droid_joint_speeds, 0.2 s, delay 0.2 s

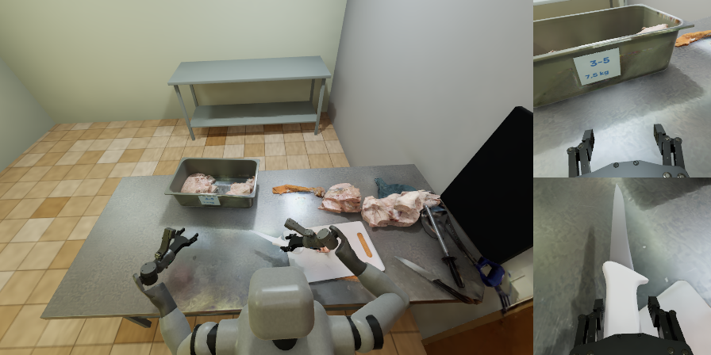R joints 35 47 -36 -118 42 63 28, 414 -50 98, 33 65 -69, 88 -47 -2, 54. L joints 0 28 -42 -104 -6 40 -66, 471 423 146, 88 -38 -29, -40 -92 -1, 72. Camera -113 27 1123, 69 0 -72, -4 -100 -3

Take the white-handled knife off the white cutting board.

[0.67, -0.68, -0.68, 0.88, -0.30, -0.46, 0.54, 0.83, 0.00, 0.00, 0.00, 0.00, 0.00, 0.00, 0.00, 0.00]
